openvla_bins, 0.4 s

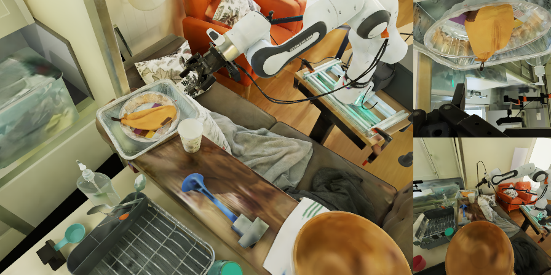R -78 -188 1012, -77 59 26, 37 74 -56, 88. Camera 1466, 0 -59 -80

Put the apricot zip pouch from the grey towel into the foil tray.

127 129 129 128 127 127 254
